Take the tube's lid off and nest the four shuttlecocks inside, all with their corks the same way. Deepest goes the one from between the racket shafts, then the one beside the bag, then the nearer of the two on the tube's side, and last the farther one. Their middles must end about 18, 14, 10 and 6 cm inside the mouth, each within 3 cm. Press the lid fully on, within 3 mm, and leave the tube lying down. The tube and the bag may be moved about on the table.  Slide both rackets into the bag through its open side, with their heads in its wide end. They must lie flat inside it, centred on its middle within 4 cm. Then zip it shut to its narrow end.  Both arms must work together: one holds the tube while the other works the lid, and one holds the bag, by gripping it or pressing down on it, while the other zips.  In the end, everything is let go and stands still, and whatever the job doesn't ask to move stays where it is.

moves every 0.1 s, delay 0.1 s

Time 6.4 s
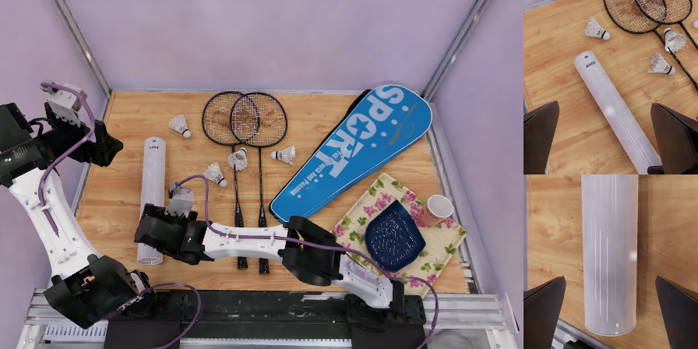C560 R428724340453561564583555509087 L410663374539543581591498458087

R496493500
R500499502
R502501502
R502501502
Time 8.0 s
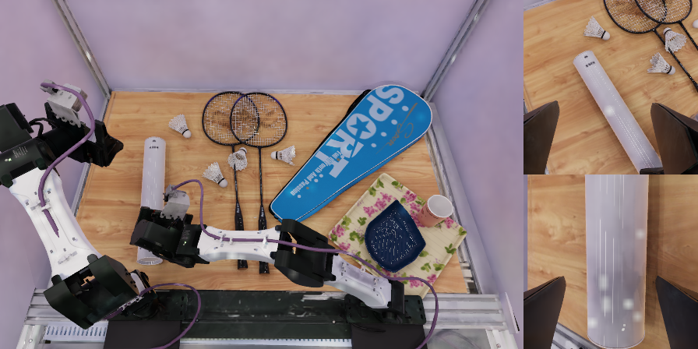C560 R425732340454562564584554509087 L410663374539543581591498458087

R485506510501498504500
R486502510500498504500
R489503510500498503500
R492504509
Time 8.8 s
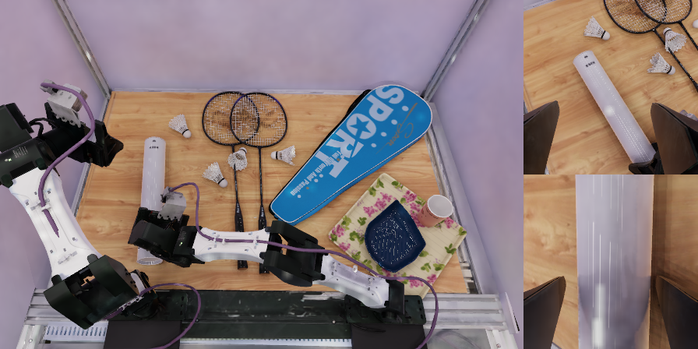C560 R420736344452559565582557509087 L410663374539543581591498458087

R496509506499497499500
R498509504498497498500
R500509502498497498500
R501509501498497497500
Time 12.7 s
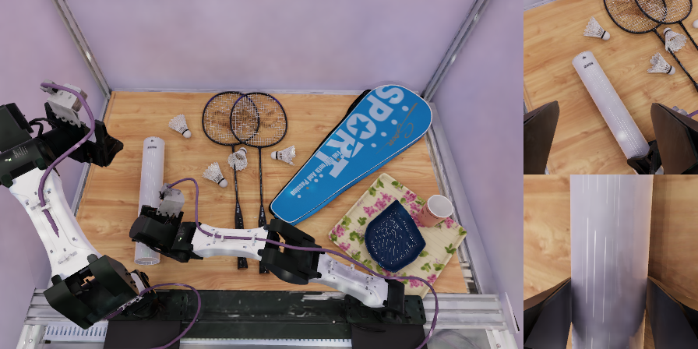C560 R420737346451560563583555512064 L410663374539543581591498458087

R522429505516495498490
R513430506514496502490
R519425507516494503490
R504425508514495508490
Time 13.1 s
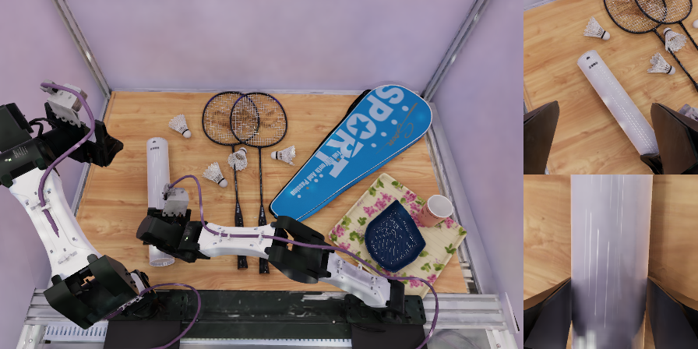C560 R428736345455563563588543520064 L410663374539543581591498458087

R498427507513497511490
R486424509511499516490
R484427509510501517490
R484428509509502518490
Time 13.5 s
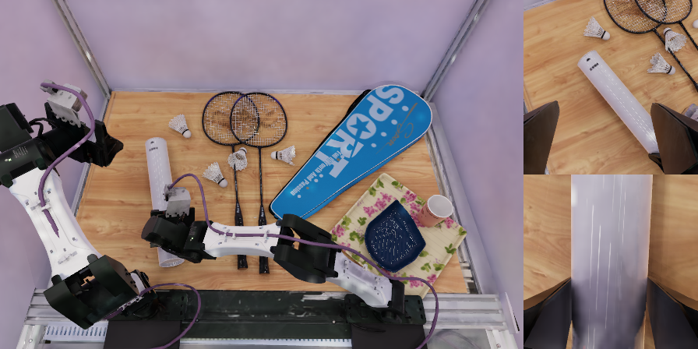C560 R433736344456564563590535526064 L410663374539543581591498458087

R483427509509502519490
R483429509508502518490
R493433508509500514490
R510446506509495507490
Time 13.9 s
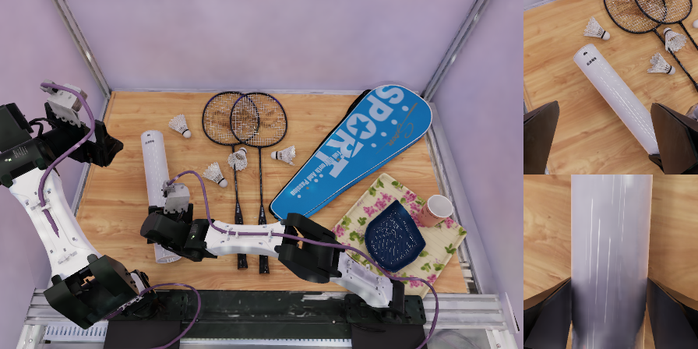C560 R431728345453559566588540528064 L410663374539543581591498458087

R528463505510491499490
R533479505509490494490
R534486507509488492490
R533488506509486491490
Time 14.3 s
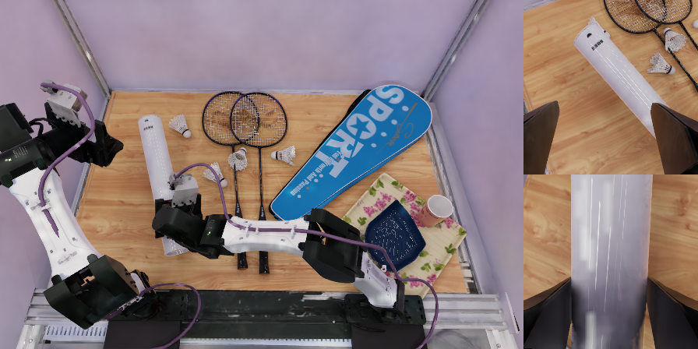C560 R440717346450553568586535536064 L410663374539543581591498458087

R530490503507486492490
R530487501507485492490
R529484501508484492490
R528487500507484492490
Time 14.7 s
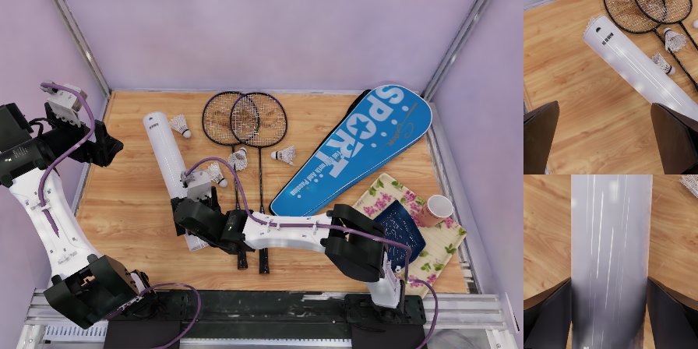C560 R455714348449554567585519548064 L410663374539543581591498458087

R531489500507483492490 L510504496499506501500
R532490500508483492490 L520507492499512501500
R531493499507483492490 L527510490498516502500
R531494499508483493490 L533512486497519501500
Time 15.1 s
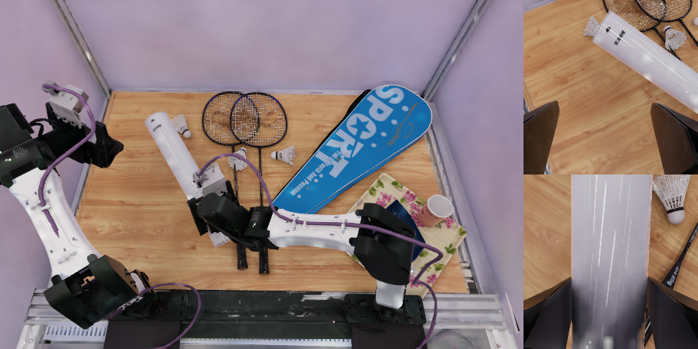C560 R467712349448555566581507558064 L411663374540544580589500455087

R531494499508482494490 L538514485497522501500
R531496498508482494490 L538514484496522500500
R532496498508481494490 L538514484496522500500
R531495498508481495490 L538515483496522499500
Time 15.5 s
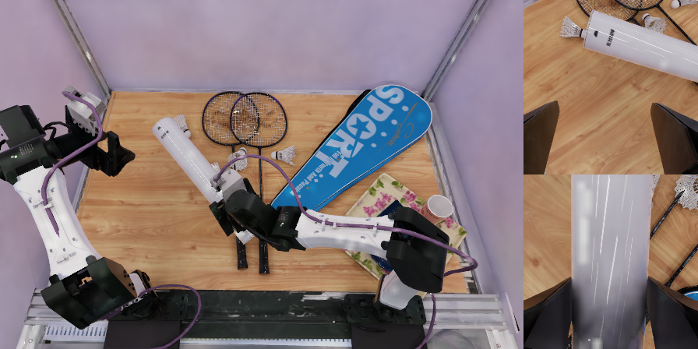C560 R481711350446555564573494568064 L419666371552547572580502440087

R531497497508480495490 L538513483496521500500
R532499497508480496490 L538513482496521499500
R532501496508479497490 L538514482495521499500
R532503495508479497490 L537514482495521499500
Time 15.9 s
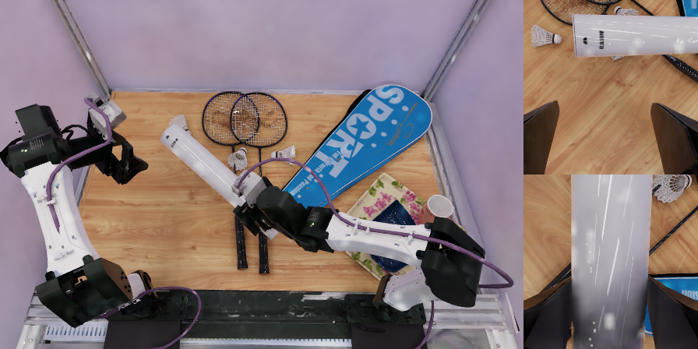C560 R495710350442554561563482576064 L428669367563549560568503426087

R517502495505482499490 L528512485495516498500
R515501494505482500490 L528512484495516498500
R517503494505480500490 L529512482495516498500
R528508492506479499490 L535514480495519498500
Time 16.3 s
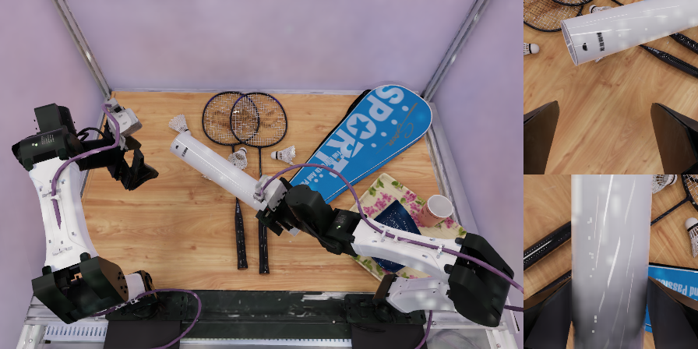C560 R507710351437552558553474581064 L435672365570552549556503417087

R521505492505482500490 L529511482495516498500
R518504491505480500490 L529514480496515498500
R518507489504478500490 L529516479496516497500
R528514488503477498490 L535520474495518497500
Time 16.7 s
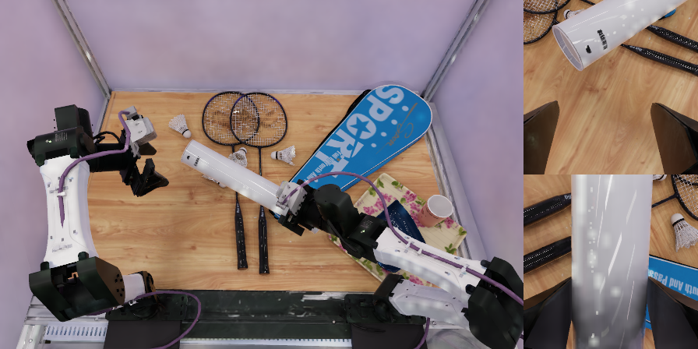C560 R518710352432549555544466583064 L443676361576553537543502410087

R521513487502480499490 L528512478497515497500
R518512484502477499490 L528514475498514496500
R518513482501475499490 L528516473500514496500
R525516482501475499490 L532521469500516495500
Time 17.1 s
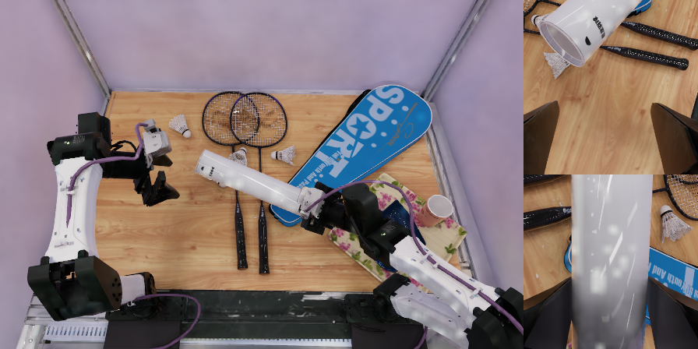C560 R530712352429547552534459584064 L450683356580554525530498405087

R519515482500478500490 L528514475501514495500
R511514478499476501490 L523511480502511495500
R505513477498476502490 L520509484502509495500
R504511478497478503490 L519509483501509495500
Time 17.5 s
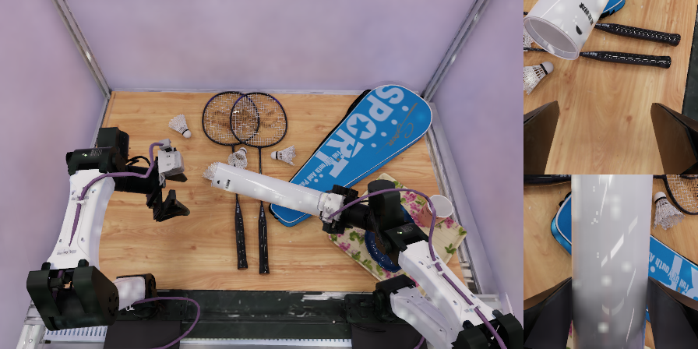C560 R542714353426547548524452584064 L456690349584553515519498402087

R503509481496481504490 L517507485501508495500
R498507481495482505490 L515505487500507496500
R495503483495483507490 L513504488500506496500
R493498486496485508490 L513502488500505496500
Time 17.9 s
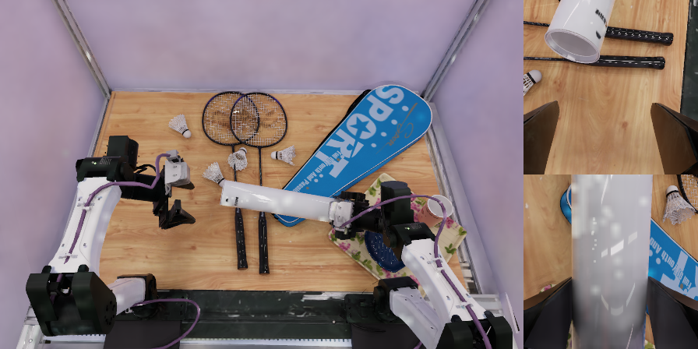C560 R548718351424550542514450586064 L460694346585551511513498401087

R492494488497486509490 L512502488500505496500
R492493489497487509490 L512501488499505496500
R493493489496488509490 L511501488498505496500
R491493489496490510490 L510500490498504496500
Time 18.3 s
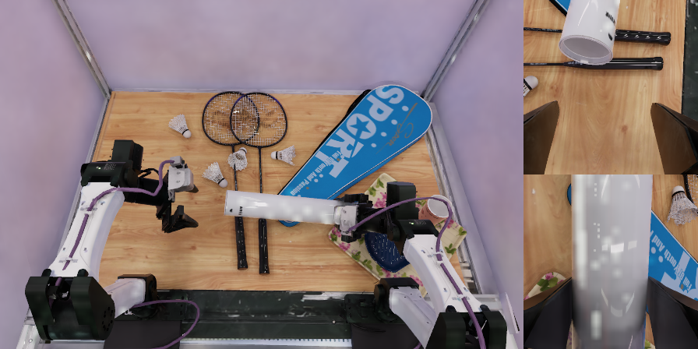C560 R551719350423552538507448585064 L462696344586551509510500400087

R488492489495491511490 L508499490498503496500
R486492489494492511490 L507497491498503496500
R485492490494493512490 L507496492498502497500
R485492491493493512490 L507496492497502497500
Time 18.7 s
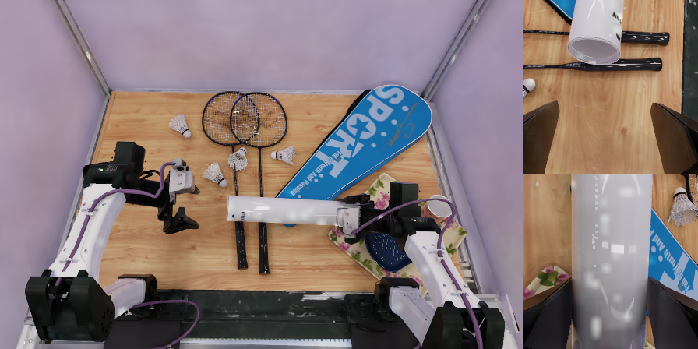C560 R552719350423552536504447585064 L462696344586550508509501400087

R485492492493494512490 L506497492497502497500
R486491492494494511490 L505497492497502497500
R488491493496495510490 L503499494497501498500
R490491494498496508490 L502500495497501499500
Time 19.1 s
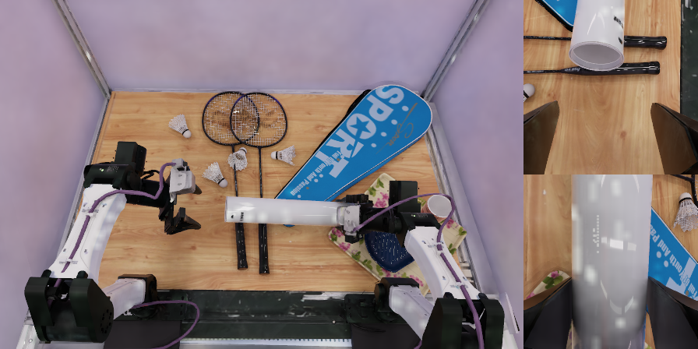C560 R550719349419550531504452587064 L463695343588548507508501400087

R492493496499497506490 L501500496
R494496497500498504490 L500501497
R496498498
R498500499
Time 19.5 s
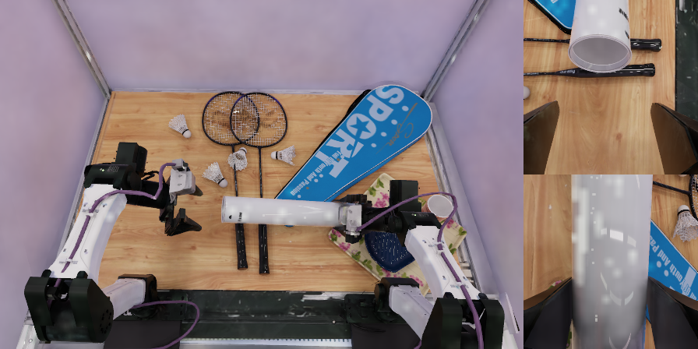C560 R548717348416546529505452588064 L464695342588548505507499400087

hold
hold
hold
hold
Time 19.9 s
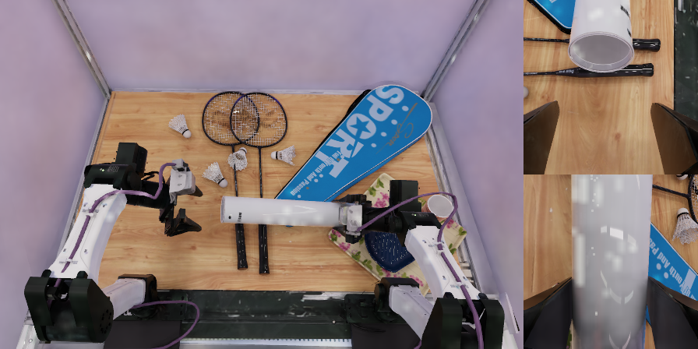C560 R548717348416545529505452588064 L464695342588548505507498400087

hold
hold
R501502500
R501503499
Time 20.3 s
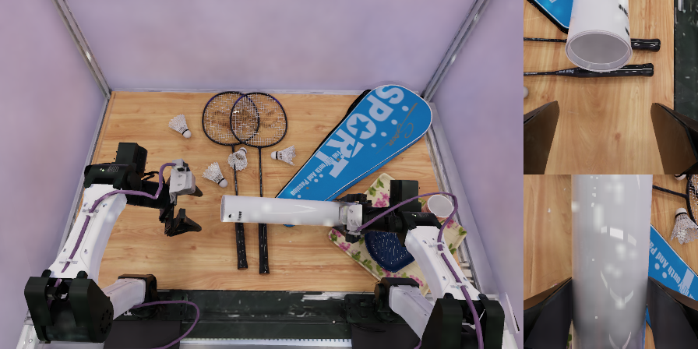C560 R548717348416545530505452587064 L464695342588548505507498400087

R501503499
R501503498
R501503499
R501502499
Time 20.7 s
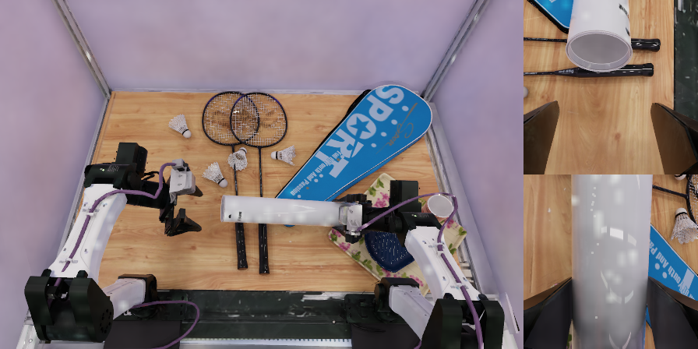C560 R548717348416545530505452587064 L464695342588548505507498400087

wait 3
L511502503
L521504505
L523505506
L520503510502496501500
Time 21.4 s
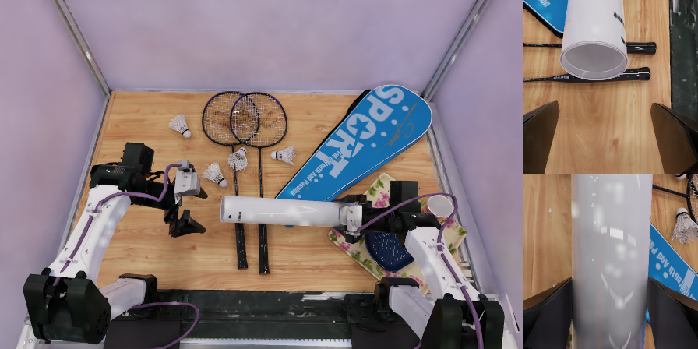C560 R548717348416545530505452588064 L468696341588547501503496400087

L516502514503494502500
L515502514503494502500
L512501513503495502500
L509501514503495501500
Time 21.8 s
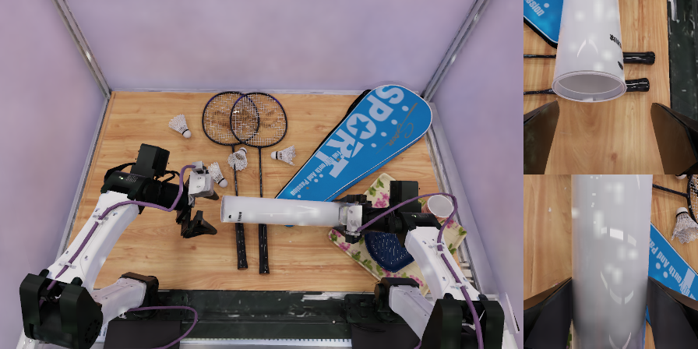C560 R548717348416545530505452588064 L474698341588547501503495400087

L508501512503495501500
L508501511503496501500
L508501510503496501500
L510500509503497501500
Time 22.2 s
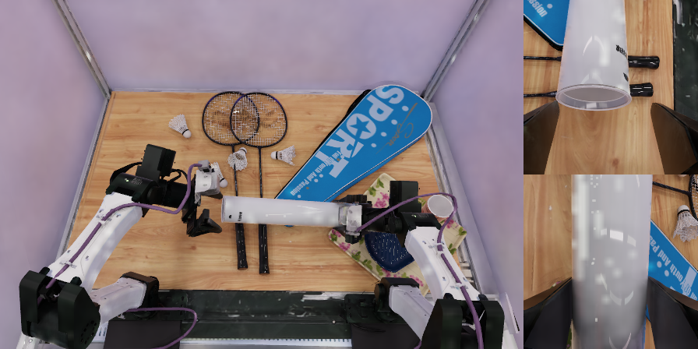C560 R548718348416546530505452588064 L476699342588548502505495400087

L508500508503497500500
L504500508503497501500
L501500509503496501500
L500499509503497501500
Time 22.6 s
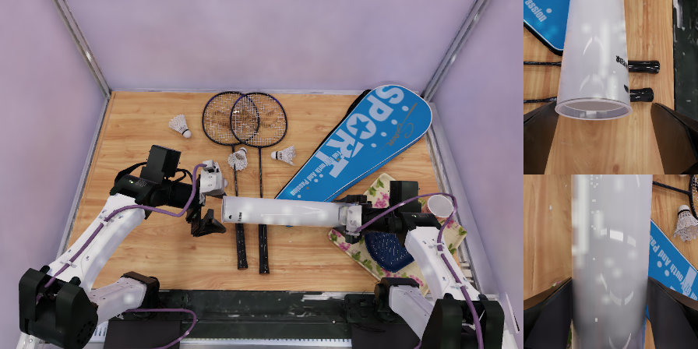C560 R548718348416546530505452588064 L478699342588548502505495400087

L500499508503497501500
L500499508503497501500
L500499507503498501500
L500499505502498500500
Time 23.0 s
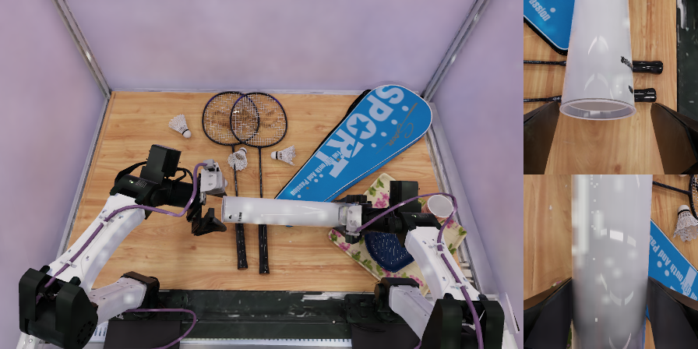C560 R548718348416546530505452588064 L478699343587548504506496400087

L500499502
hold
hold
hold
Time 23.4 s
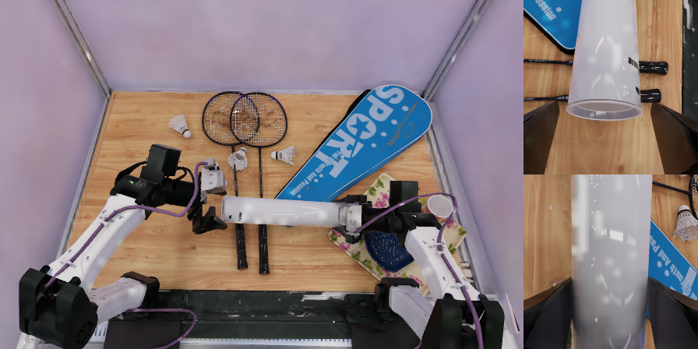C560 R548718348416546530505452588064 L478699345587548506508497400087

L500499499501501500465
L500500499500501500465
L500500499500501500475
L500500499500501500488
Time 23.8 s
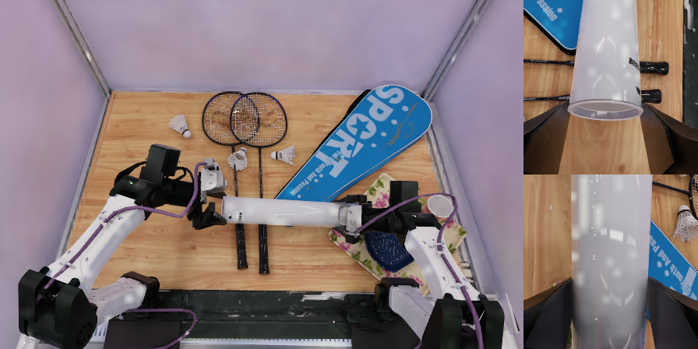C560 R548718348416546530505452588064 L478699345587548506508498400065

L500500499500501500488
L500500499500501500488
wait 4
L492497499
L484494498
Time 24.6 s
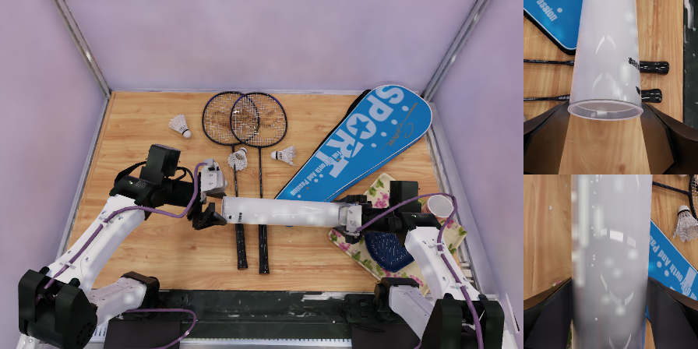C560 R548718348416546530505452588064 L478699345587549506508499400065

L479491497
L477488497
R505504504500502497490 L480489499
R509507506501503494490 L483491501
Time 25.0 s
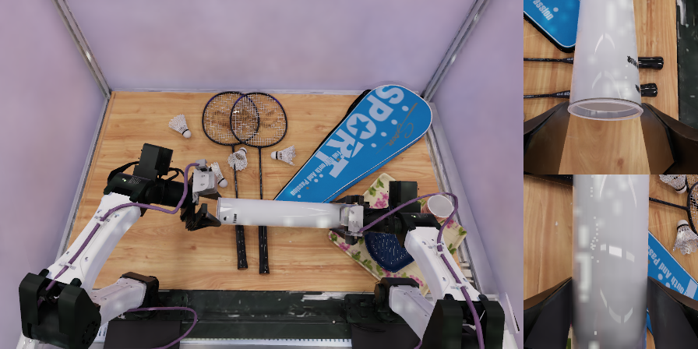C560 R545715346412540526505453588064 L475697343588547503505498400065

R512510508501505491490 L484493502500497502490
R514512509501506490490 L485493503500497502490
R515514509501506488490 L484492504501497503490
R517515510501507487490 L484492504501496503490
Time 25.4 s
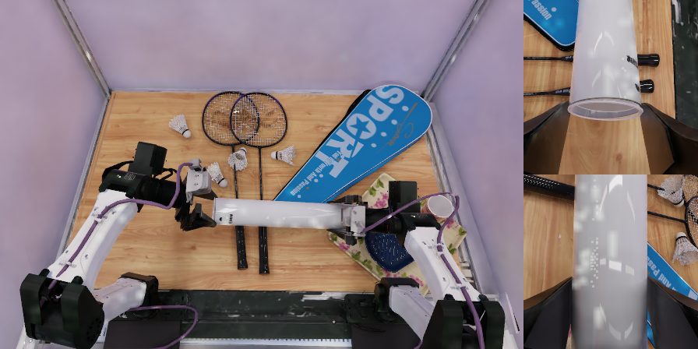C560 R543713345409535523505454589064 L472696342589546502503497400065

R518516511501507487490 L482493504501496503490
R518517511501508486490 L482493505501496503490
R517515510501507488490 L485491502
R512511507500505491490 L488491502
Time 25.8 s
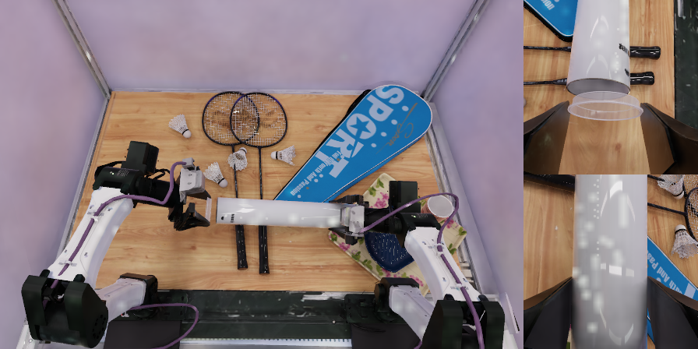C560 R546715346412540526505453588064 L468696343588548504506497400065

R507506504500503495490 L491493502
R502503501 L494493502
L497493503
R498499499 L498492504
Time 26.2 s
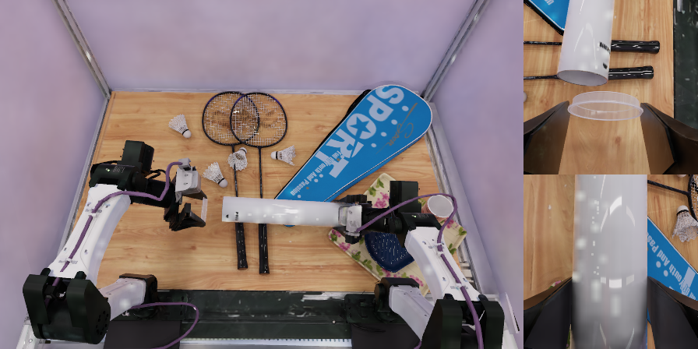C560 R549718348417546530505452587064 L466696342587549503505497400065

R497498499 L498492505
R497498499 L498492505
R497498499 L498493504
R498498499 L499496502
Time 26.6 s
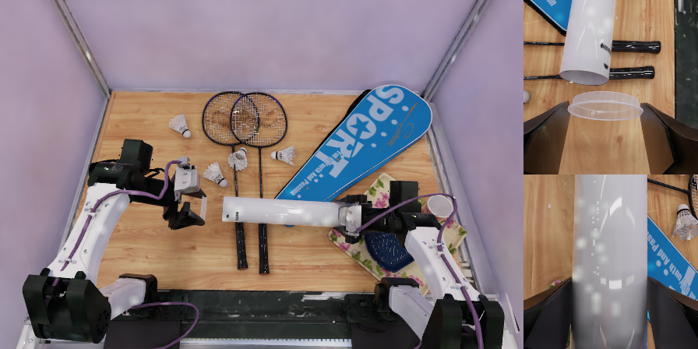C560 R549718348417547530505452587064 L466694343587549504506499400065

R498498499
R498498499
R498498499
R498498499
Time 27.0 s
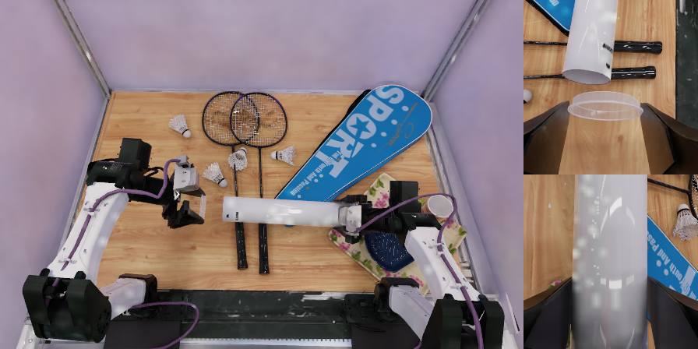C560 R549718348417547530505452588064 L466694343587549505506499400065

R499498500
R498498499 L491506503499499507490
R499499500 L481512506498498515490
L471519509498497523490
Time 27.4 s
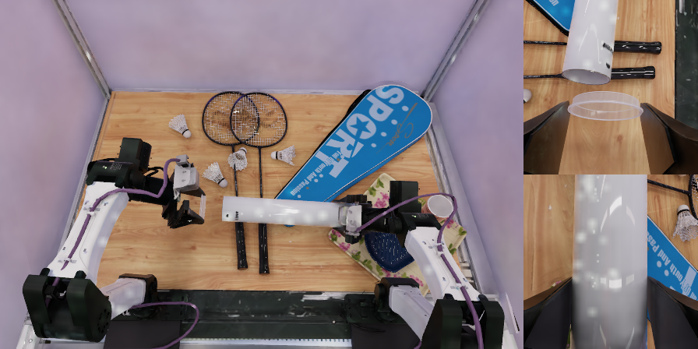C560 R548717348416546530505452588064 L465694343587550505507497400065

L464525509498497528490
R504501498501502502490 L461528508498497531490
R509503495501504504490 L459529508499497532490
R513506492502506506490 L459529508499498533490
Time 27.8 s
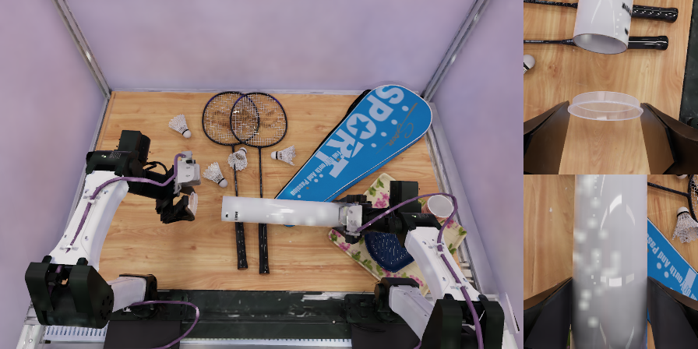C560 R548717348416545530506452588064 L458698347574566506511497401065

R515507491502507506490 L460529508498498533490
R513507489503507506490 L463529509498498533490
R512506489503506507490 L465529509497498533490
R512507488503506507490 L468529509497497533490
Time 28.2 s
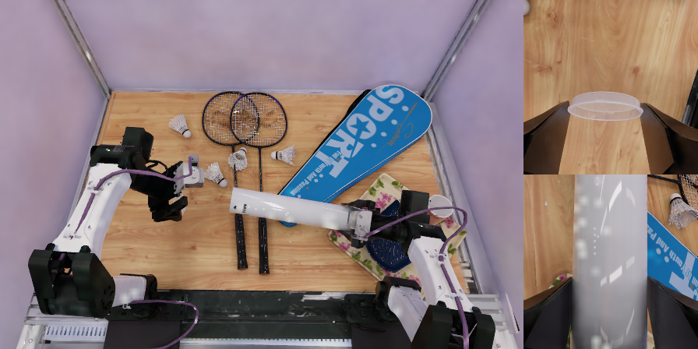C560 R554719346417538540519451585064 L447707349551586504515496401065

R512507488502506507490 L469529511498497533490
R507506489501503505490 L471529514499496533490
R501503490501500504490 L473530514499496533490
R497502492 L474531513499496533490
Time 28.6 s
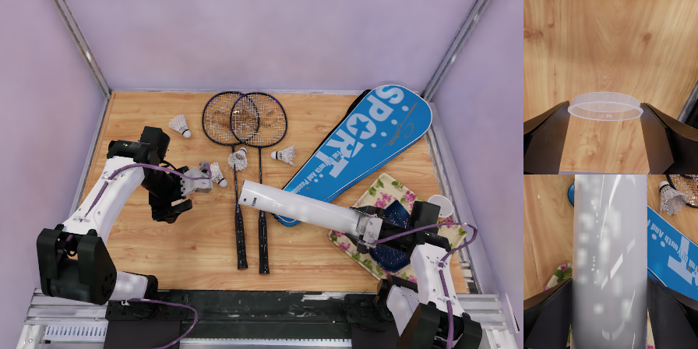C560 R558720344418533546526450582064 L441715351527596500518495402065

R497503493 L475532513499495533490
R498503494 L475532511499495534490
R499503495 L476532510498495534490
R499503495 L476536508498496533490
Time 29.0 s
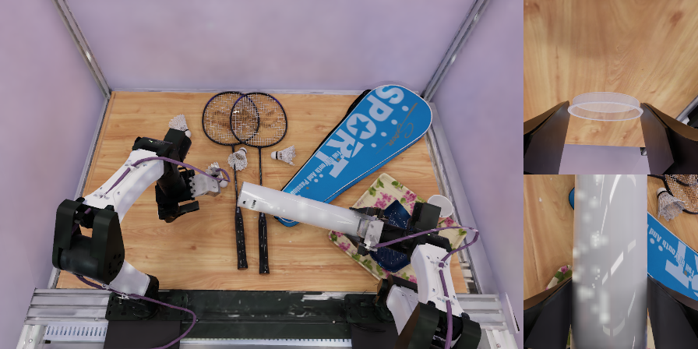C560 R557720343417531546525449582064 L437724355501600495522495403065

R499503496 L477536507499496530490
R499502497 L480529506501497524490
L483525503502499518490
L486522500503500513490
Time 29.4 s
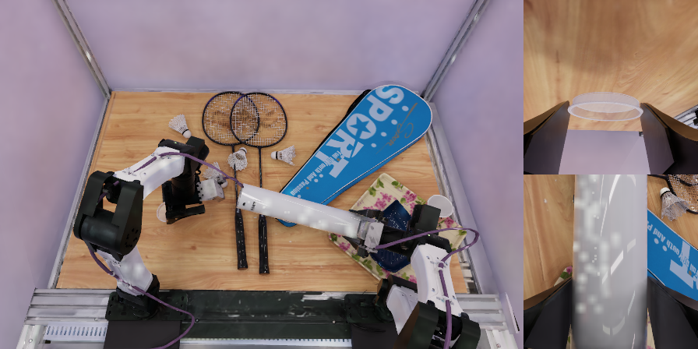C560 R557720342416531545526450583064 L434734358482598492527497404065

L489521498502502510490
L490520496501502508490
L492517496501503508490
L492514496501503507490
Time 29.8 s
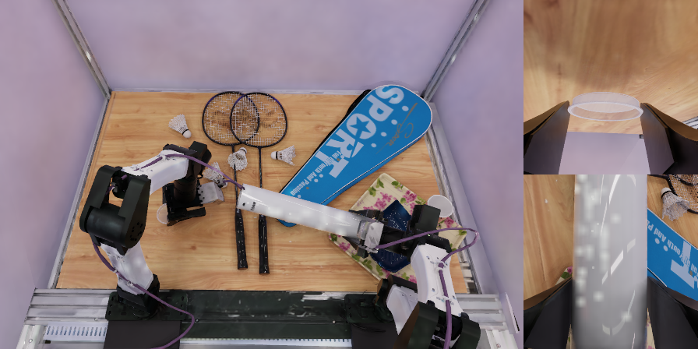C560 R557720342416531545526450583064 L434739358479598493528499404065

L492512495501503507490
L492512495500503507490
L491513494500503507490
L491514493499502507490
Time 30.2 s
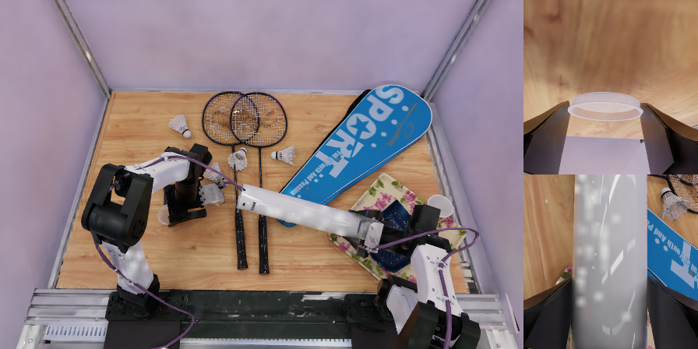C560 R557720342416531545526450583064 L434741359479598494528500404065

L491511493499503507516
L491507493500503507516
L491505493500503507514
L491504492500503507500
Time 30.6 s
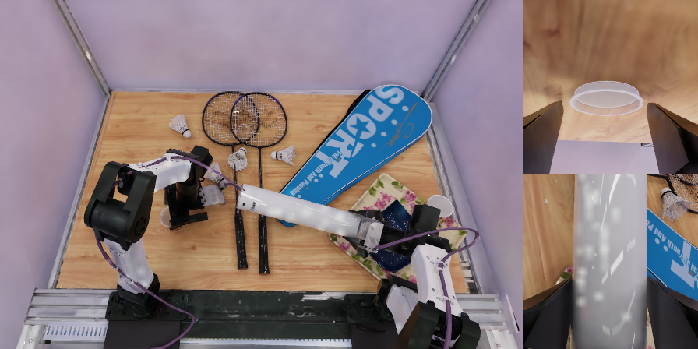C560 R557720342416531545526450583064 L434743359479598494528500404079

L491503493499503507500
L491502492499503507500
L492501493499502507500
L494501496500502505500
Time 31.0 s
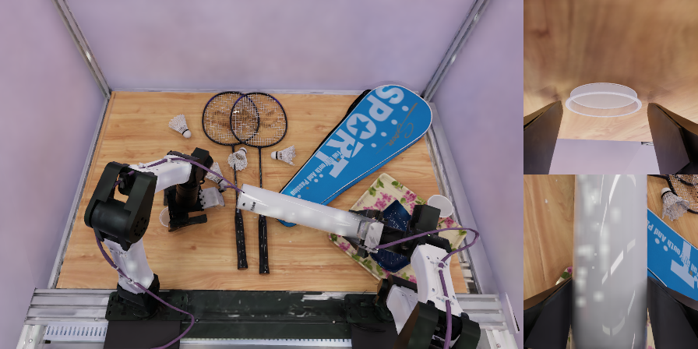C560 R557720342416531545526450583064 L432744357476597493527500404080

L496500499500501503500
L498500500
hold
hold
